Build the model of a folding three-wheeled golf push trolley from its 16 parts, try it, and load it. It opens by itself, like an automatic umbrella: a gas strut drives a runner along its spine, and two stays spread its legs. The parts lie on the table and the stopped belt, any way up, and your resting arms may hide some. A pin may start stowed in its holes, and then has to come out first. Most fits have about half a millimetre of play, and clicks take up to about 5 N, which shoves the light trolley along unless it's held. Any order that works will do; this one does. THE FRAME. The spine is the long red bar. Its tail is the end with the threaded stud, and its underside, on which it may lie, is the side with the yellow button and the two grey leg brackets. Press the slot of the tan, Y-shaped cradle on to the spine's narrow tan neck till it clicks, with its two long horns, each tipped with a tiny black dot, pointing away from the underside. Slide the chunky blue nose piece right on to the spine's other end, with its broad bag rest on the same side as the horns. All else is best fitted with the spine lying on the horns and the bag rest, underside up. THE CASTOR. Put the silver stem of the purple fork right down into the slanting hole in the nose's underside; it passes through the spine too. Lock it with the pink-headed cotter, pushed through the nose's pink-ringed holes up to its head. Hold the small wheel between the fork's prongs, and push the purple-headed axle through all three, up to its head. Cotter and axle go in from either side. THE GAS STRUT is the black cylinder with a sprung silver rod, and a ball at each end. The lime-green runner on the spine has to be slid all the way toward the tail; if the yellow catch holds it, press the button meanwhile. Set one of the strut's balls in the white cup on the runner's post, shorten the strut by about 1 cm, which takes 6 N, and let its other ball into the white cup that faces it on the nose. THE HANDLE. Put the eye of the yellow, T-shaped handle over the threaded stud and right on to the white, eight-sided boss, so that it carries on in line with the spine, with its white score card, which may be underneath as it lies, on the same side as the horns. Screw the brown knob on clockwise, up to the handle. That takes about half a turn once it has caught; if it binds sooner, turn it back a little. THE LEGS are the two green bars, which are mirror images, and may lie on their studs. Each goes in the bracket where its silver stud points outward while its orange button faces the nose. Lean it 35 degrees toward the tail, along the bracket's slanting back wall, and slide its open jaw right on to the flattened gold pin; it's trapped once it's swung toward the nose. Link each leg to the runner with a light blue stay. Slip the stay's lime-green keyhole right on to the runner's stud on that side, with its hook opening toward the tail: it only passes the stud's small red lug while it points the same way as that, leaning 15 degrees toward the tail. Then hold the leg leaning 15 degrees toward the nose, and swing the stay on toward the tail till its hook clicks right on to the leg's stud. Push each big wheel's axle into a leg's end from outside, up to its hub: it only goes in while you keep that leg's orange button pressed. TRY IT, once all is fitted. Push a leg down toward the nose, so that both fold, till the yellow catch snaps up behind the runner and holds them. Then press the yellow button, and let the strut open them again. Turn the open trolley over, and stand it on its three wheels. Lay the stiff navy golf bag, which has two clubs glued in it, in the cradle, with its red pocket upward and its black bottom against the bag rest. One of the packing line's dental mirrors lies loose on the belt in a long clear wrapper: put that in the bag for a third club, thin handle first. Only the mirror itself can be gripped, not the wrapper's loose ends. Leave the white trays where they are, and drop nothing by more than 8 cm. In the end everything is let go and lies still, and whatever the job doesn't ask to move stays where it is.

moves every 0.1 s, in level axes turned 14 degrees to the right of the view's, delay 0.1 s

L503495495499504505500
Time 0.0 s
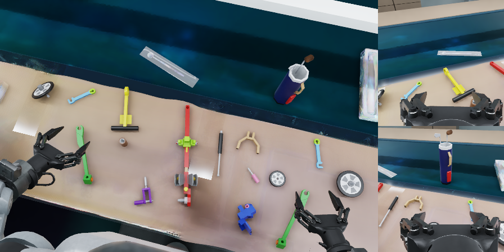C559 R582656297477558578597504526090e597588149 L415658299521559578596502473090e415611153

L505490491498509511500
L516495490497516516491
L524504491497520519491e458464504
L532511493497522519484e452465513
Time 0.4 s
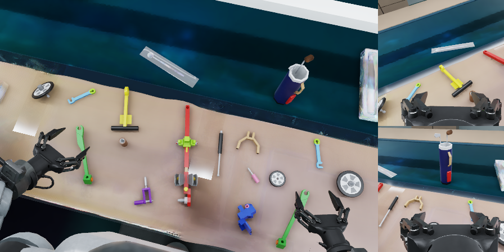C559 R582656297477558578597504526090e597588149 L418657296521565573589518458085e406604154

L534514494497523519488
L536514497498523518485
L536515499499523517490
L538515500499524516487
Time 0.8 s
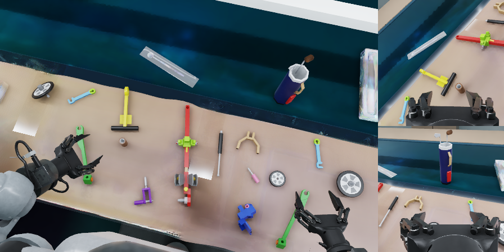C559 R582656297477558578597504526090e597588149 L431663295523574563563538432066e386593165

L537514502499525517491
L536513504499525517488
L535512504500525516492
L533512505500525516489
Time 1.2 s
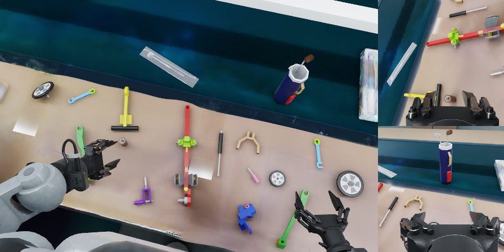C559 R582656297477558578597504526090e597588149 L445668296525581553524548416052e368591193

L533513506499524516493e518569539
L539511510500524515489e519562554
L537510511500525515493
L536511510499525515489
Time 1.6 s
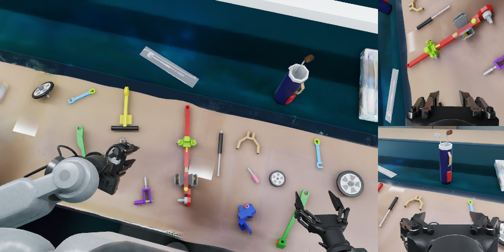C559 R582656297477558578597504526090e597588149 L457673299521587544480548414040e372611213

L534511511499525515493e533542553
L534512511498525515494e535536552
L532512512498524515500
L530512513498524515500
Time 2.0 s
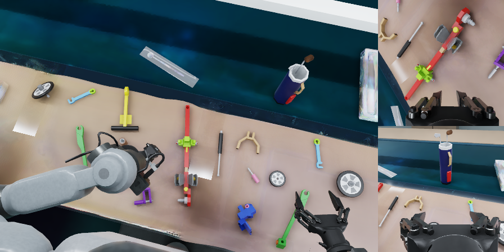C559 R582656297477558578597504526090e597588149 L471678302516593535441537428030e384624237

L529512513498525516500
L523512516499525517500
L523513516498525517500
L519515514497522516500e537466562
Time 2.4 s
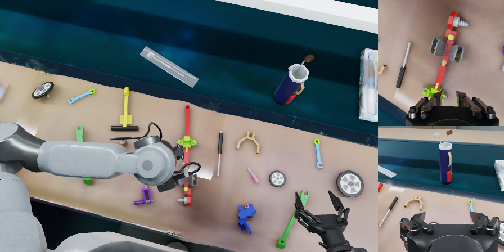C559 R582656297477558578597504526090e597588149 L483682306508596528416521451030e391616268

L515514515497520514500e536473547
L509516512498513509500
L505516511500507505500
L501511505500503503500e509491510
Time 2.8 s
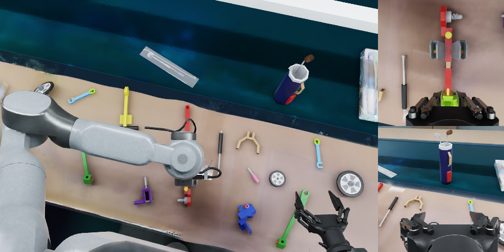C559 R582656297477558578597504526090e597588149 L490689311497597523403502477030e405606288

L501503501e505490508
L500499502
hold
hold
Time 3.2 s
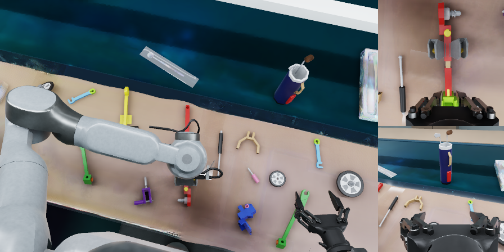C559 R582656297477558578597504526090e598588150 L491690312495597523402500478030e407604290

hold
R495492503498501501500 L500507502
R490484505496502502500 L500514504
R477482517490505506500 L498518504e505491508
R469490525483509509500e563518558 L498518504e507487511
R456491537483507508500e597498602 L497515507
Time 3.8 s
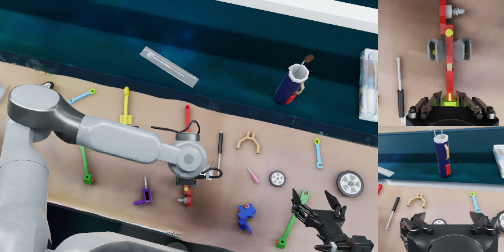C559 R578653299479567571598514515090e604592157 L491696313496597522402501479030e408603291

R448507533476504507500e606478643 L497514505
R440520533471502502500e601431698 L499508502500500501478e506492507
R439530533467502497500e564355753 L499503500500500501478e506487510
R448546527467500485500e502324775 L500499502501500500486
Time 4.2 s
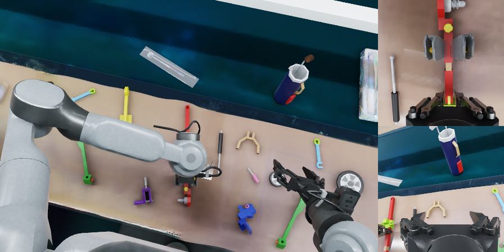C559 R559653312472576559595531504090e631587195 L490700314495597522402500478018e410600293

R456562524466501475500e443339774 L499500501500500500494
R461575523470501469500e403380756 L500490500500500500494e502484508
R456583522475499467500e375428731 L499479500500500500494e502475511
R453581518482498473500e381472682 L502468503502500498490
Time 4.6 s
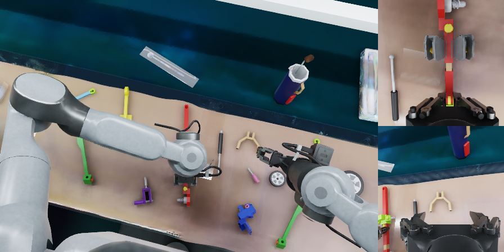C559 R552664319482591538598521496090e633557248 L490698314495597522403500478014e410596295

R451576512488496482500e399507633 L502464502502499497490
R458560504493495491500e432524578 L501459507506494489490
R479536496497496497500 L503454513511489480490e457482480
R497512500 L501462513511488476490e450492469
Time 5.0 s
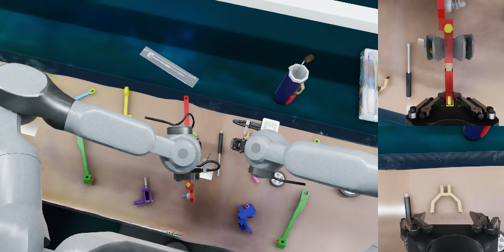C559 R540686324500597526600501497090e607554289 L490683317504596529405513472014e403589294

R499503501 L504469513510489475490
Re505508497 L501477511508489475490
Re506509497 L502477512507490474490
L501475512506490474490e463518445
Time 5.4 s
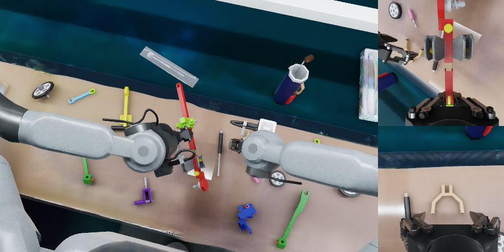C559 R539688324500597526600501498090e606556290 L492670324532584545422550462014e384588278

L500472514505490473490e469517445
L501468513503492477490
L499465515502494482490
Re506508497 L502468512502497488490
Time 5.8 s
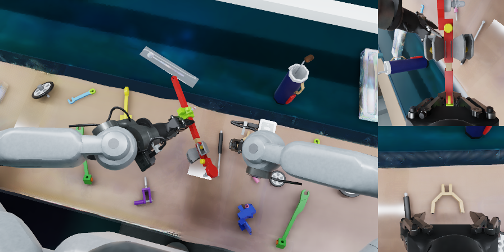C559 R539688324500597526600501498090e607557289 L493658330552566555450575457014e372592260

Re506510496 L499477509501499495490e495500490
L501487504e499503495
L499495502
hold
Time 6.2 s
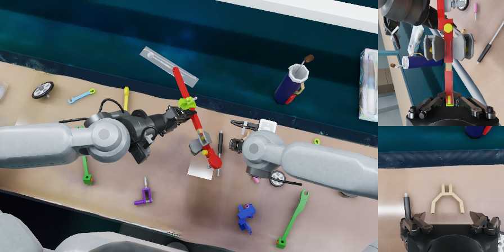C559 R539688324500597526600501497090e608559289 L494650333556561556457579457014e370592256

hold
hold
hold
hold
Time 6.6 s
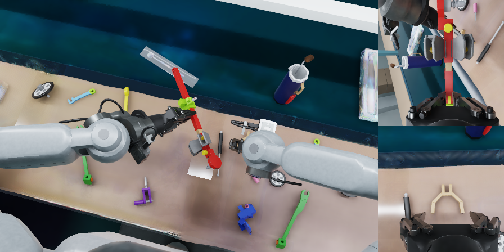C559 R539688324500597526600501497090e608560289 L493651333556561556457579457014e370592256

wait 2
R501510502
R501519505
R501523505
R500522504
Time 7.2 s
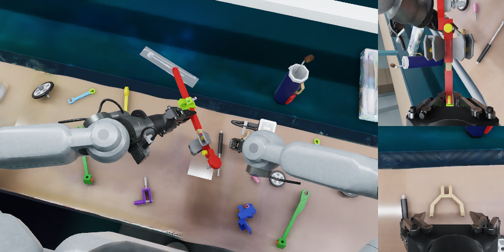C559 R539693326500596526600501497090e607562289 L493650333556561556457579457014e370592256

R500513502499499499474
R500505499499499499474
R499501500500500500481e501504500
R499500500500500500490
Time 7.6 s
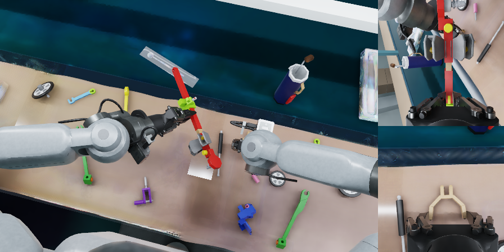C559 R540697327500597526600500498074e605564291 L493650333556561556457579457014e370592256

R499500499500500500490
R499500499500500500490
R500490500
R500480499
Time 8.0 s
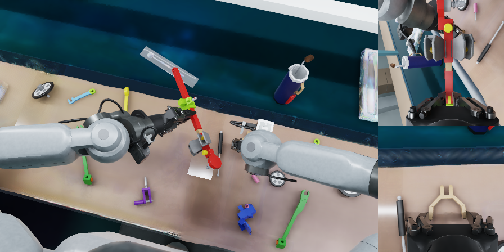C559 R540697327500597525600500498074e606564290 L493650333556561556457579457014e370592256

R498471502502498501490
R497467502503496502490
R495467502508488504490
R492468502513481506490
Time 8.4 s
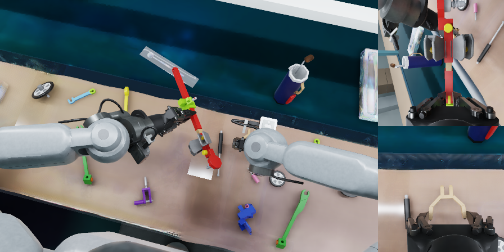C559 R539686327497596529600502504074e610559286 L493650333556561556457579457014e370592256

R492476496514480506490
R492481497515480505490e529502467
R492486496516480504490e526506469
R493489495517480504490
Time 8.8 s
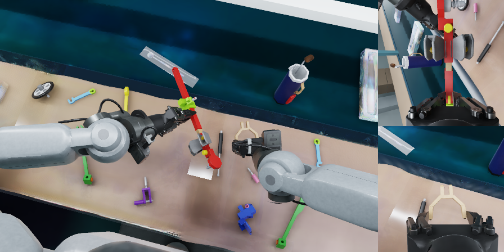C559 R534676328478586546593504536074e621557275 L493650333556561556457579457014e370592256

R493492494517481503490
R494492496518483502490
R493493496520483501490
R493495494520484500490
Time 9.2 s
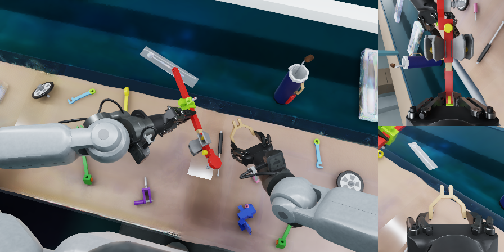C559 R530671328460569560579493561075e627559267 L493650333556561556457579457014e370592256

R493497494520485500490
R494497497521486499490
R495498497522487498490
R492496496523488498490
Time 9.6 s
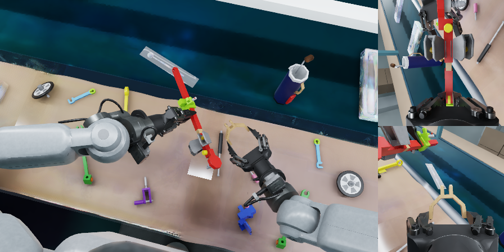C559 R526667327445548568563470572075e628564266 L493650333556561556457579457014e370592256

R490496495524489498490
R488495494524490498490e492528511
R486494494524491498490e491530510
R485491494524493498490
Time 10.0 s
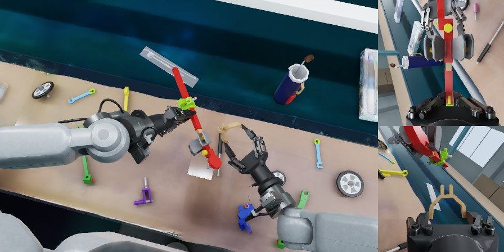C559 R522663326435523572551442564075e625573271 L493650333556561556457579457014e370592256

R483489493521494499490
R481488492519495499490
R483489493512498499490
R484491492505499500490
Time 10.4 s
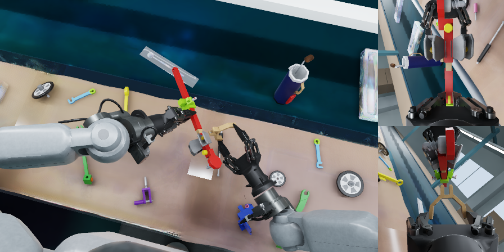C559 R517658324430504571545425548075e620581275 L493650333556561556457579457014e370592256

R489492495e501506497
R495495498e503504495
R500498500
hold
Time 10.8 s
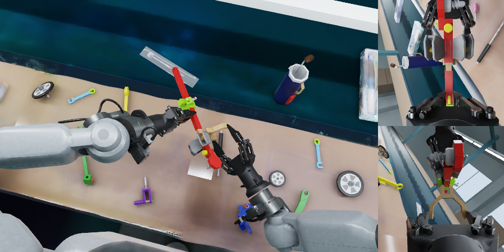C559 R513656323429501571544423546075e620584275 L493650333556561556457579457014e370592256

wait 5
R497497499
R494495498500500502490
R495496498
R498499499
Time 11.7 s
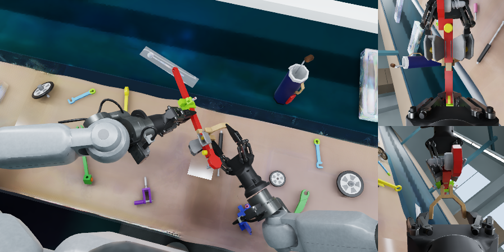C559 R511655322429500571545423545075e620584275 L493650333556561556457579457014e370592256

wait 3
R498499500
R497499500
R496498499
R496497498
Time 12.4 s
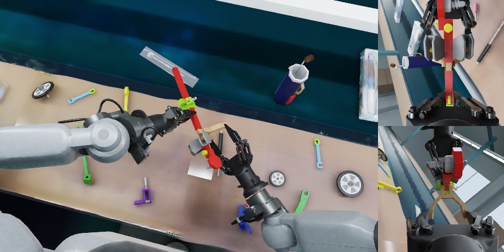C559 R510654322429500571546424545075e619585275 L493650333556561556457579457014e370592256

R495496497e504502494
R493494497e504502494
R492493496
R493494497
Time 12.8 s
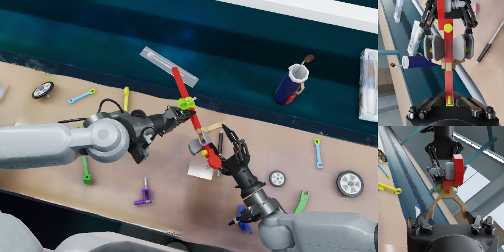C559 R509653321430500571546423545075e620585274 L493650333556561556457579457014e370592256

R495496498
R495496498
R497498499
R498499499
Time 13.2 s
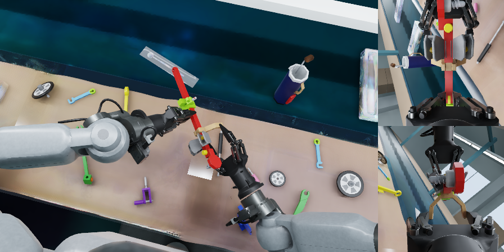C559 R507651320430500571546424545075e620585274 L493650333556561556457579457014e370592256

hold
hold
R499499500500500500514
R499499500500500500509
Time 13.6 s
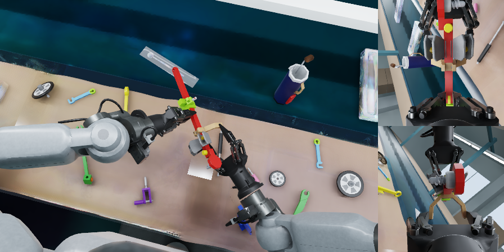C559 R507651320430500571546424545075e620585274 L493650333556561556457579457014e370592256

R499500500500500500506
hold
hold
hold
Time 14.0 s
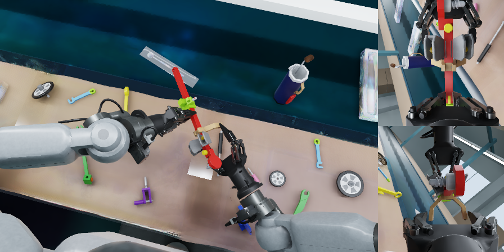C559 R506651320429500571546424545083e620585274 L493650333556561556457579457014e370592256

R508500493
R515500486
R521500484
R522498485
R523489503494506507478
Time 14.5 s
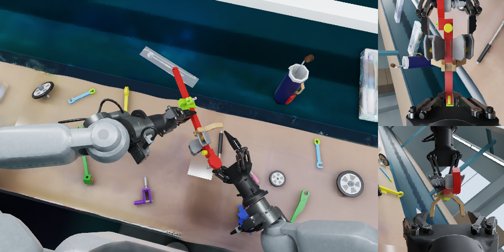C559 R512651315429500570546424546083e623584270 L493650333556561556457579457014e370592256

R524481520489511515478e515494478
R533490529491507509460e519485472
R545508531493501501460
R551520524500498491465
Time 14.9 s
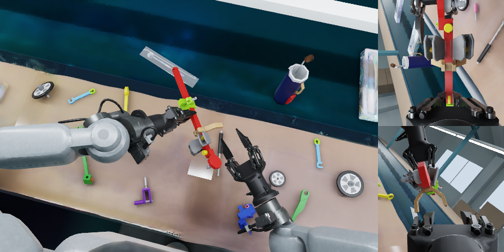C559 R522648321434501575558437552047e629580261 L493650333556561556457579457014e370592256

R545526512506494485481 Le501506498
R535522504504496490493 Le501506497
R529513505501500496500 L501498501
R521497496499502500500 L500498501
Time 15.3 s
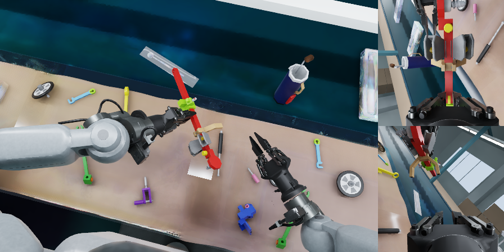C559 R537656325431507572547429552020e634574253 L493651333556561556457579457014e370593255

R519486490498503501500
R526491478490508506500
R535501470483512509500
R533515459478513508500
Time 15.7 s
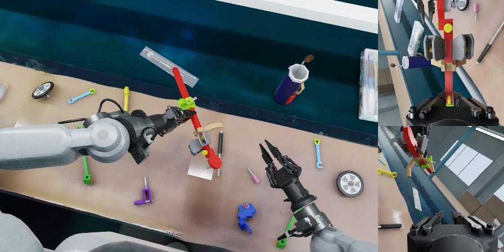C559 R545655319435512575553437556020e638570238 L493650333556561556457579457014e370593255

R529521456476512507500
R522524449474510506500
R520523447474510504500
R515524443474509501500
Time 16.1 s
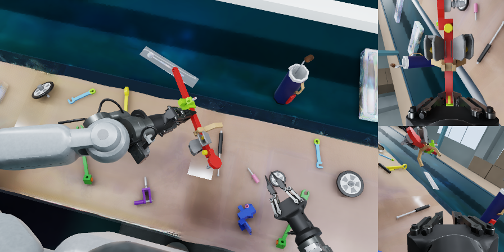C559 R554665299443535574565465567020e639565208 L493650333556561556457579457014e370593255

R511524440474507499500 Le501506498
R505523438473505498500 L498490493502503499490e494499487
R502523439473504497500 L496480486503506497490
R497521449477504497500 L498490475508513493490
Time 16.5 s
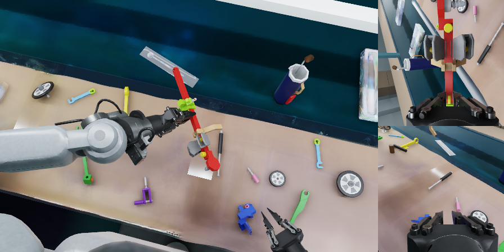C559 R557676275450563559571491570020e634556190 L493648331559559555456581460014e369593251

R493519458481503497500e497495496 L502505465512520491490
R489516476489501498500e503506505 L502526458512521491490
R488514492497501500500 L503532462513520490490
R491508498 L502537461513519490490
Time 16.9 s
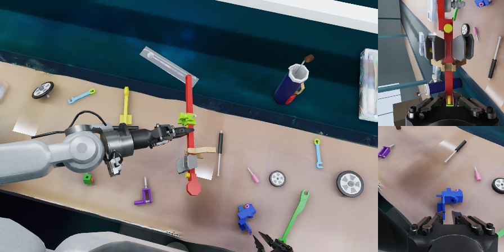C559 R555684261455577545574503568020e633553189 L497647317581538545462592491014e363587239

R496503498 L501536461514517489490
L502532460512514491490
L502528460509511493490
L501519471505506495490e504515493
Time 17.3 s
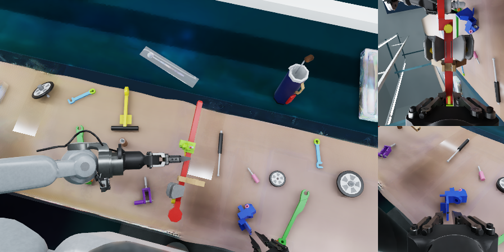C559 R554685260455577545573504568020e634556192 L500656300594516529478596518014e364592237

L500515478502502498490e502511491
L500506490
L501502497
hold
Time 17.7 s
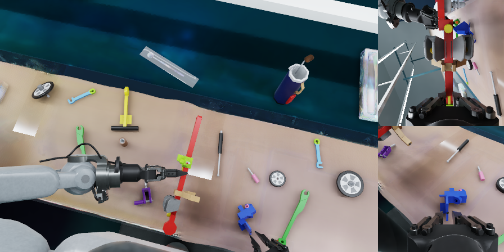C559 R554685261455577545573504568020e634556192 L500661292596513526481596522014e365595236

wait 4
R496506503
R493512507
R490515508
R489515508
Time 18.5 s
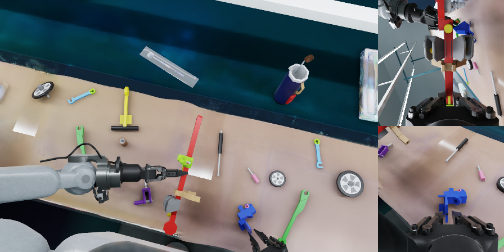C559 R552688262455577546574503567020e636559198 L500661292596512526482596522014e365596236

R489513507
R489511507
R493507504500498500481
R496502500500498500481
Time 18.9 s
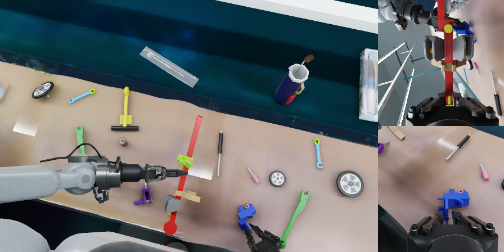C559 R549693265455577545574503567016e639565211 L500661292596512526482596522014e365596236

R500500499499499500489
R500500499
R501500500500500500496
R500501500500501500496
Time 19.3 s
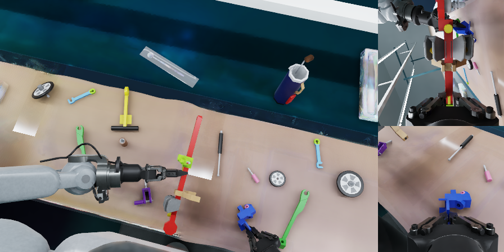C559 R549693265454577544573504569006e639565211 L500661292596512526482596522014e365596236

R500491500
R499480499
R500470504502500501496
R500466506502499501496
